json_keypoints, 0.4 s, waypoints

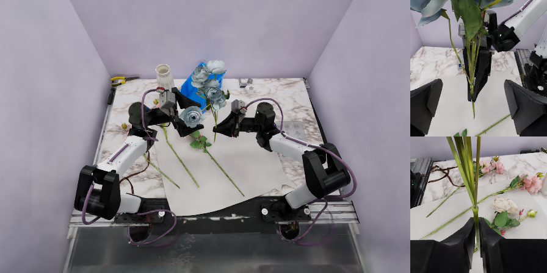R 295 -14 214, 8 100 -5, 100 -9 -2, 3. L 281 55 332, 10 -98 15, -99 -10 1, 85. Camera -165 45 970, 49 -2 -87, -2 -100 1
{"right": {"points": [284.5, -133.7, 219.7, 283.0, -13.2, 214.3, 306.2, -15.2, 213.8]}, "left": {"points": [268.8, 173.3, 314.0, 228.6, 49.9, 331.9, 333.2, 60.5, 331.4]}}

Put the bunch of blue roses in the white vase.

{"right": {"points": [284.5, -133.7, 219.7, 284.7, -13.4, 214.3, 304.6, -15.1, 213.8]}, "left": {"points": [285.4, 98.8, 318.1, 249.4, -25.8, 336.8, 353.8, -11.8, 334.6]}}
